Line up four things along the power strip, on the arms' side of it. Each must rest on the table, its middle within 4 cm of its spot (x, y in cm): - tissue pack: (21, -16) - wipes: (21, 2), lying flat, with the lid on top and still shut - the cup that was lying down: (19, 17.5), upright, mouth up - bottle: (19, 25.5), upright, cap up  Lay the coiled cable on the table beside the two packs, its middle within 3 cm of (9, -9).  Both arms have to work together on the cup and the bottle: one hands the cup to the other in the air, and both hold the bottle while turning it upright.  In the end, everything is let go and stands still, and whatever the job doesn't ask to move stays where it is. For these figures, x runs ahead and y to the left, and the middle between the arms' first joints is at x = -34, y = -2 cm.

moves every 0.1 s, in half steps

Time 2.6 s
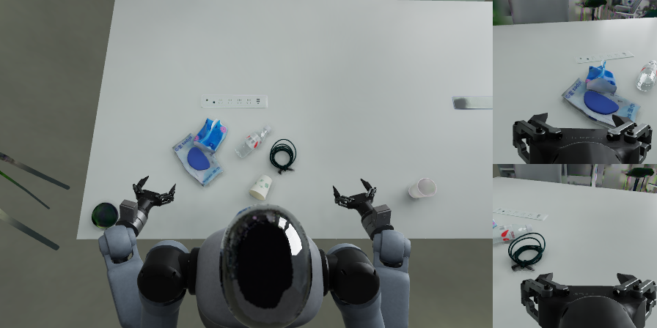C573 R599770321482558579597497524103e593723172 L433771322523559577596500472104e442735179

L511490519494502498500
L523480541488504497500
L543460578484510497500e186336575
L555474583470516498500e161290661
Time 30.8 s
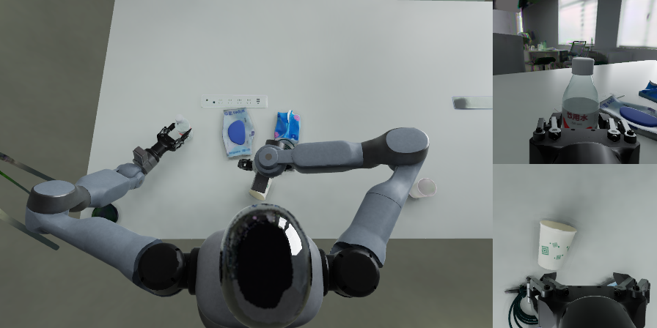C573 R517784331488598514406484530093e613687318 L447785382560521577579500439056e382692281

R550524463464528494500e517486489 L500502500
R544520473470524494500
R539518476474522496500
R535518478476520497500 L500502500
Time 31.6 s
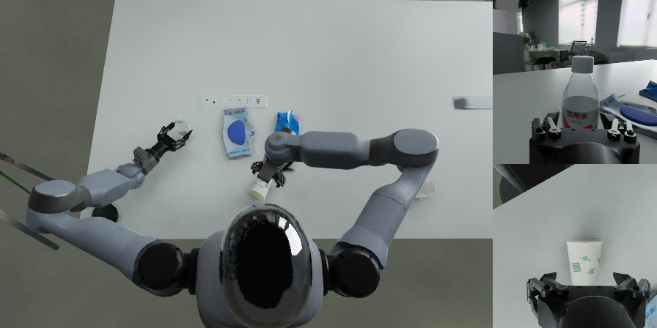C573 R527789323492599490414498551093e617684316 L447786382560522577579500439078e383693281

L500500500500500500525
L500500500500500500508
hold
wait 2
R498524502 L489492485
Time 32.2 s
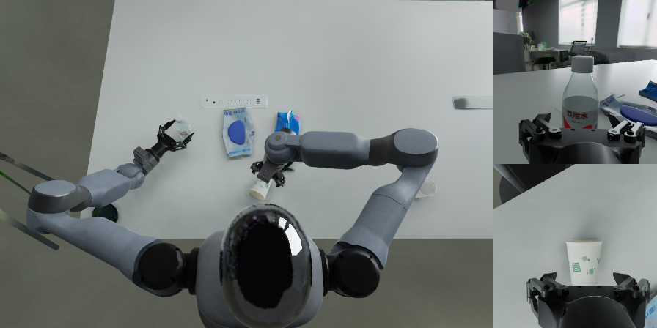C573 R527789323492599490414498551093e617685316 L447785382560521577579500439094e382692280

R498546502 L476486469
R500562496 L461478448
R498562494e475512516 L456474439
R498550494e475502516 L463478446
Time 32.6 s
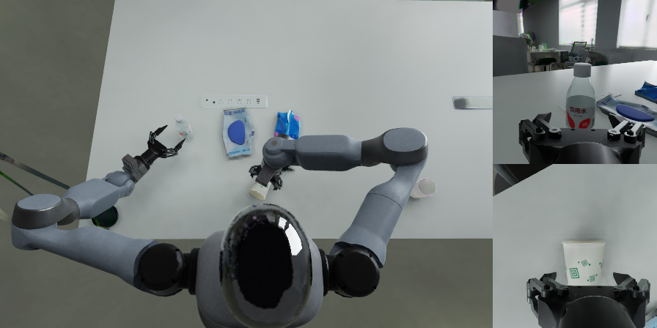C573 R526800323491599490414498550093e614688318 L439781373560522577579500439094e378689270

R502536498 L475482459
R502518502500500498460 L491490479
R502510498500498498460 L498498492
R502502500500500500460e490484507 L504500496
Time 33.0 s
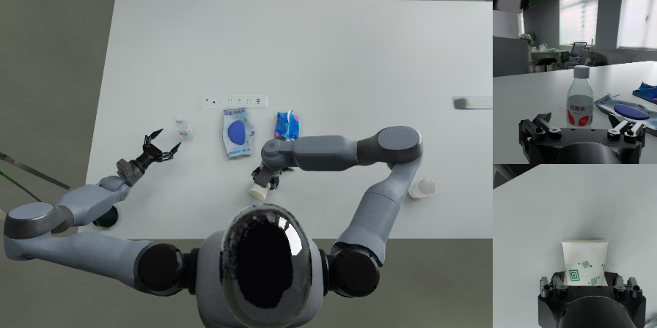C573 R526804323492599490414498550062e612688319 L436779369560521577579500439094e377687265

R502502500500500500460e490480507 L502500498
R502500502500500498460
R500500500500500500460
R500476500500500500460
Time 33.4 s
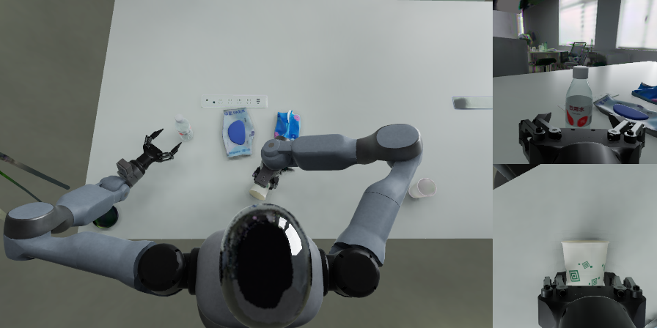C573 R526803322492599489413499550058e611685320 L437779369560521577579500439094e377687265

R502454500
R498442502
R500444502
R500466500e502468498
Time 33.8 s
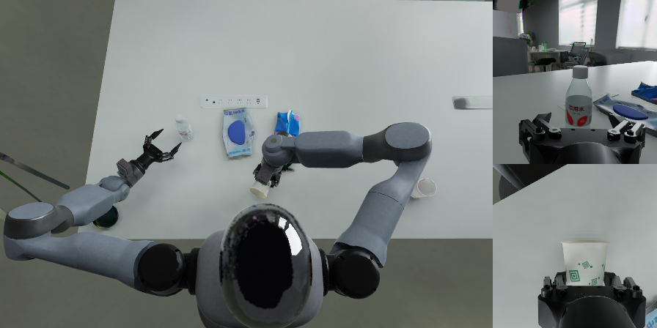C573 R526793323492599490413499550058e613681319 L437779369560521577579500439094e377687265

R498488502e496480502
hold
hold
hold
hold
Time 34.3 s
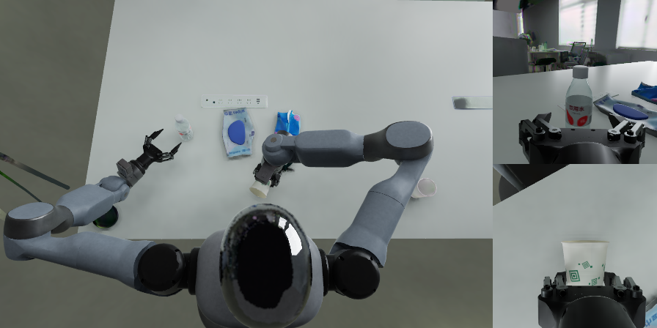C573 R526793323492599490413499550058e612679319 L437779369560522577579500439094e377687265

hold
hold
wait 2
R483490517494506508490
R466482532489512517490
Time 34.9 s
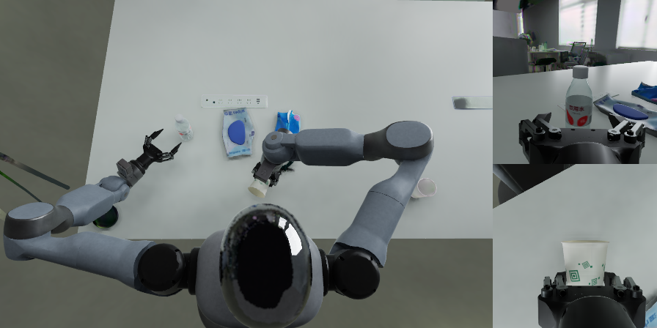C573 R524791324488598487414497552058e612679319 L437779369560522577579500439094e376687264

R450474561483520525490 L504476498498498498500
R438470572478524529490 L506450498498496496500
R429464590476530534490 L518406499496492492500
R426462595474530536490 L530380500493488490500
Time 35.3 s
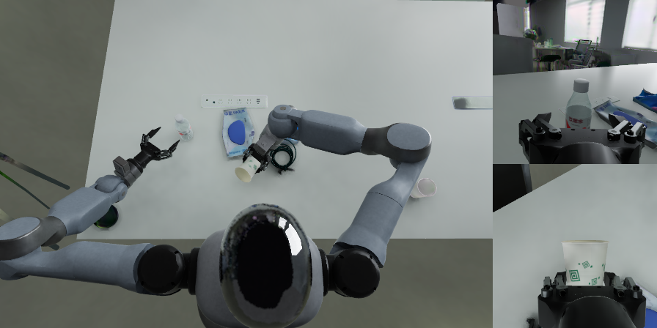C573 R509784337463590474426489566058e612685319 L436768368556524579582495443094e375684254

R426462595472530536490 L574388493491478485500
R426464595472530536490e461530518 L617416483485470479500
R428464595472530536490e455528521 L652454469478470475500
R430466596474530534490 L656476468478470475500
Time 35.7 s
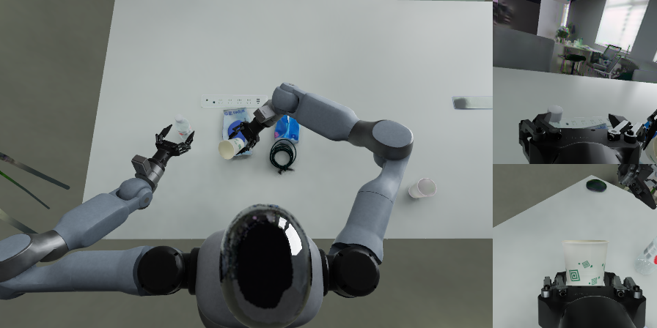C573 R493774354436570468444487582058e605692322 L455755367538528588592478467094e375683249

R435470590476528532490 L654494465476472475500
R439470580476526532490 L642498463474470476500
R452478565480522525490e453522515 L600504490481478481500e548512663
R465486552485516519490e457508515 L565508516489488487500e545510615
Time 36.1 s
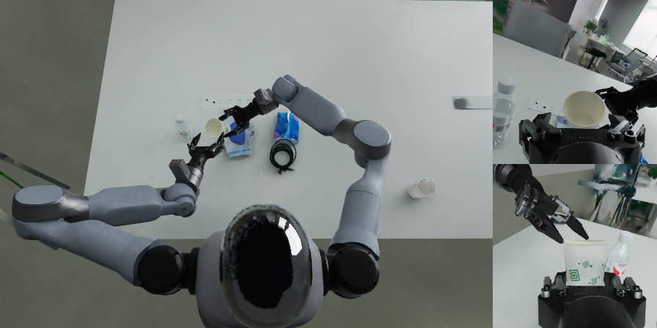C573 R480768368418549470461491592058e596699325 L478756364526537589592461489094e381686279

R486498531494508506490 L523518547496492496500
R499502512 L518522557
R504504500 L509520554
L509514542
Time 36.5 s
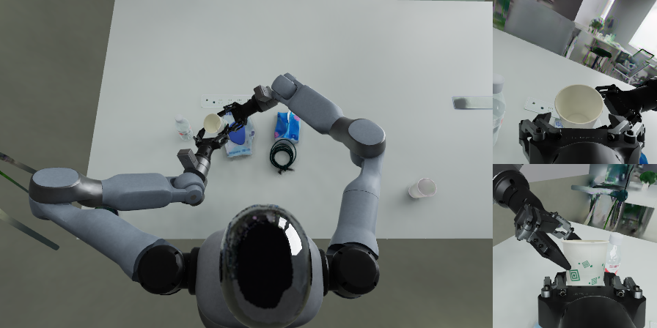C573 R479767371416547471463491593058e593699326 L482760373524538589591460492094e386687289

Re496484504 L503506522500500500460
Re496484504 L503500510500500500460
L500498504502500500460
L500498502502500500460e500508498
